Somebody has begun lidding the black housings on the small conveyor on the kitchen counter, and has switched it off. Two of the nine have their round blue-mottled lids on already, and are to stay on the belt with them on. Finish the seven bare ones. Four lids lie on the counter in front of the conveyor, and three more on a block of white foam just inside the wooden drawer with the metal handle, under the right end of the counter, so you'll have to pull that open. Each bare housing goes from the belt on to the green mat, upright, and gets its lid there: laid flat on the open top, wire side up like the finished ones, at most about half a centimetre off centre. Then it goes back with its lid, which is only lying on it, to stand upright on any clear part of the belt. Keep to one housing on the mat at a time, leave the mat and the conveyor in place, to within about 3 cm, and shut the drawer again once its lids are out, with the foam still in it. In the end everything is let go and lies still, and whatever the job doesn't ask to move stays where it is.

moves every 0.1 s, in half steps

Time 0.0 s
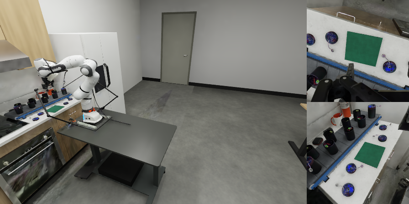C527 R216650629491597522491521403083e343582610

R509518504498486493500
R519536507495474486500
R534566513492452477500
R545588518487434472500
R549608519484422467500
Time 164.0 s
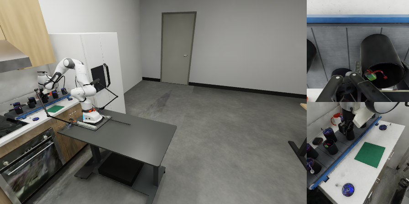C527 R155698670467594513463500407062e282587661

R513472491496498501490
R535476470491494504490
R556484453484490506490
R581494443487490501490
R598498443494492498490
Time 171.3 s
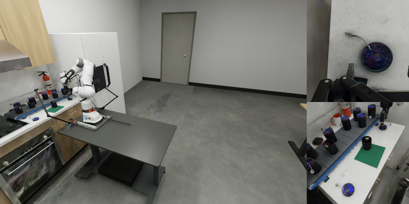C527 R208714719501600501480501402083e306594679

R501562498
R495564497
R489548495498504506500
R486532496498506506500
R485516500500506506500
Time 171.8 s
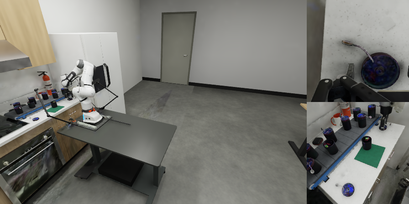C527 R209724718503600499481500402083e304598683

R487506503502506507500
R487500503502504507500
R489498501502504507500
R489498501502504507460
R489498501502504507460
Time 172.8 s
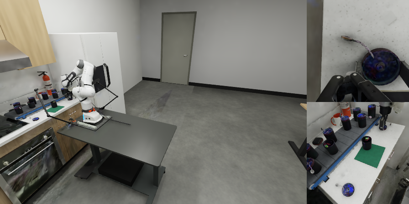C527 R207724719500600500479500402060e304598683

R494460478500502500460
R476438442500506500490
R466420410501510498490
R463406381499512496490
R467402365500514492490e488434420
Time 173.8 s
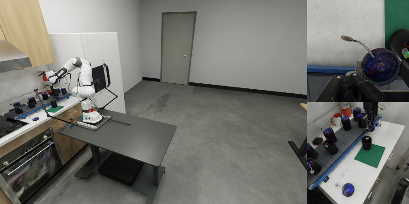C527 R186699679496600500467498406060e299587668

R490496375501512490490
R498518404501508490490
R504532431500506494490
R508526463499504496490
R510518486
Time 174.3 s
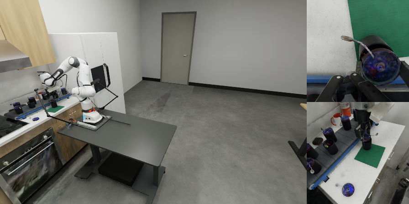C527 R184702664498600500464500407060e293585664

R509508498
R508502500
R507500498
R507500496
R507500496
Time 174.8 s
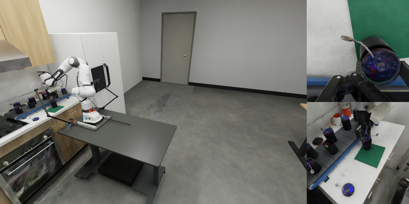C527 R184703664499600500463499407060e293585663

R507500496
R505500497
R504498501
hold
hold
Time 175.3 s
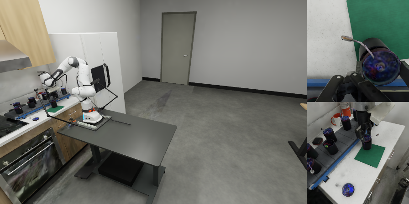C527 R185703663499600500462500407060e293584662

hold
hold
hold
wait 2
R502506501
R503512503
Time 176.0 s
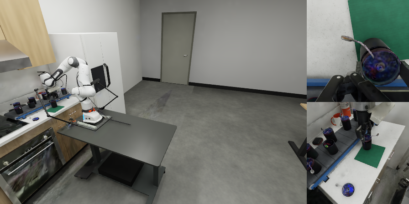C527 R185703664500600500463500407060e293584662

R503512503
R502508501
R499506496
R497504495
R495504495
R495502495
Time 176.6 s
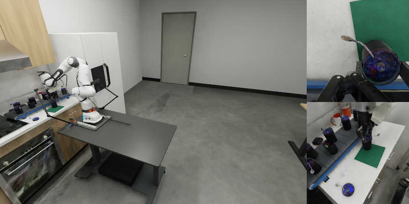C527 R186704664500600500463500407060e293584662

R495502497
R497502497
R496502499
R496502499
R496502501
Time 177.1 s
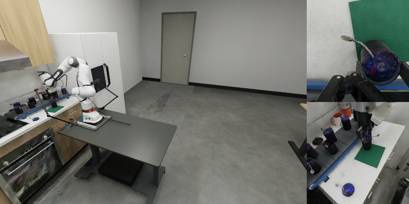C527 R186704664500600500463500407060e292584662

hold
R498500501
R498500501
hold
hold
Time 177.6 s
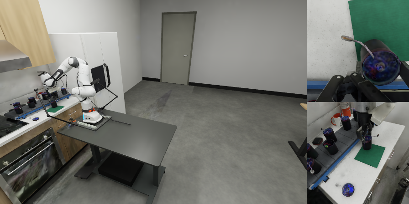C527 R185704664500600500463500407060e292585663

hold
hold
R500500500500502500516
R500500500500502500516
R498510501506502510516
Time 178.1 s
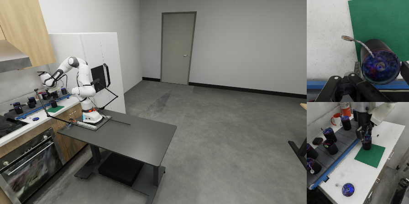C527 R185704664499600500463500407069e293584662

R496520501511500521511
R501530502513500528500
R511536507517500531500
R516530510518502527500
R522532504515502521500
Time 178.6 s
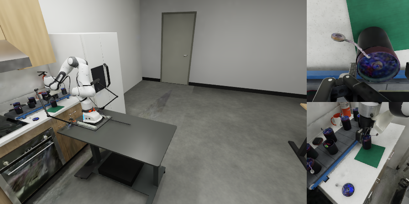C527 R180707665479597508463499407077e294582659

R528532497508502510500
R531532492
R530530487
R530530487
R530530487498500493460
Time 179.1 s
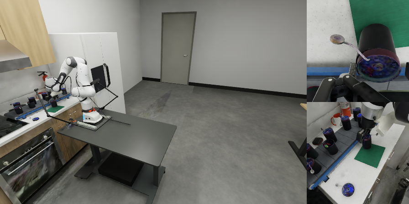C527 R180707666473596511462501407076e293580654

R531530485498500493460
R533530484498500493460
R538536473494500492460
R541538470494498492460
R540536473494498490460
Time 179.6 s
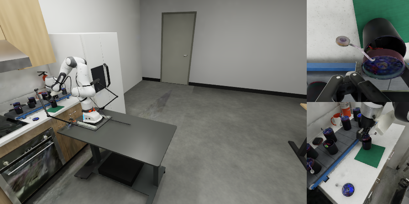C527 R179706667472595513462501408061e293580654

R540520473494498490460
R540506473493500488490
R536482472491500485490
R528460479490500485490
R507430489488498482490
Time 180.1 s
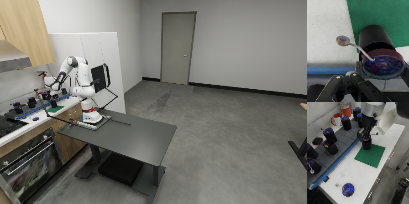C527 R182702664476596511461501408061e296580654

R489408501484498481490
R456410526489496487490
R432420544495496495490
R415454540500496500490
R405480529504496501490
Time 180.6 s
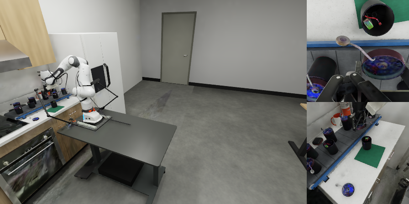C527 R171689670477597509461500408061e295582658

R407508507504496501490
R408522496
R429532496
R449538499498498499490
R469532506
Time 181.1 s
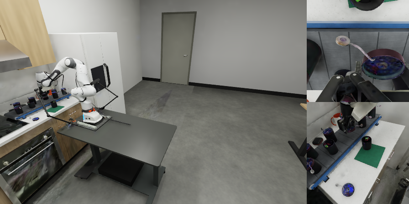C527 R158695669476596511463501407061e284587662

R481524509
R485512510
R488506507
R488498505
R488494505
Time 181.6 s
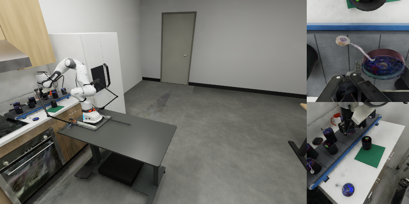C527 R157699669477597509463500407061e281589665

R488492507
R490490508
R490490508
R490490508
R492492506
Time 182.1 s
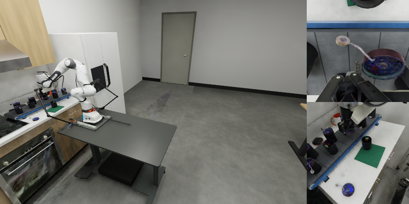C527 R156698670476597510463500407061e281589665

R495496505
hold
hold
hold
hold
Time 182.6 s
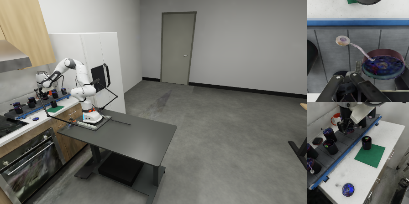C527 R155698670476597510462500407061e281589665

R502500501500500500522
R502500501500500500522
R502500501500500500522
R502500501500500500516
R507474498500500500508
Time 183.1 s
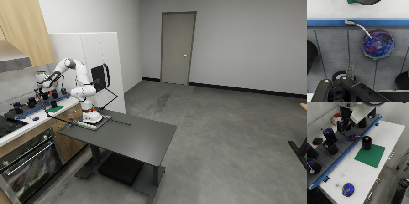C527 R155698670476596510462500407083e281589665

R514450495
R517410490502494501500
R526382488504488499500
R517372474506482502500
R509374457508478502500
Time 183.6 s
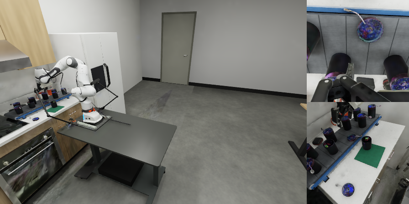C527 R154680667471595508469499405083e287585661

R499408434505478503500
R491438417503480505500
R483498400503478505500
R477544391502474507500e472504490
R473578391502474509500e457512499
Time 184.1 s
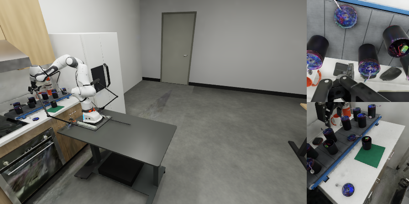C527 R149672651464593506483500401083e287583657

R473598400501474511500
R473582421499478510500
R471558437499482510500
R479532461498490508500
R487514478498496506500
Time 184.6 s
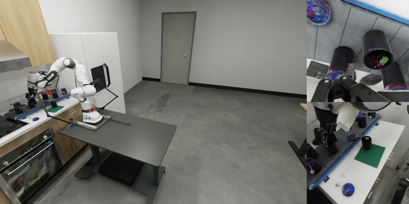C527 R144684638459591503496502400083e279586658

R494504492
R495498497
R497498497
R497500497
hold
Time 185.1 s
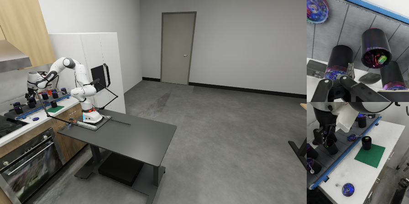C527 R143684637458591503496501400083e279586658

hold
hold
hold
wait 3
R492526500
R479550501
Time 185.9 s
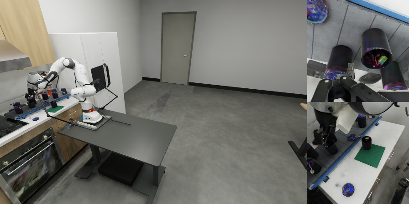C527 R143686638458591503496502400083e278587658

R469568500
R459574498
R459560498
R461544498
R469522500
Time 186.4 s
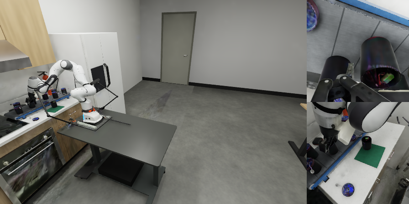C527 R139698637459591503496502400083e270592660

R477506502
R481496503
R484492504
R486492505499500502460
R488492505499500502460
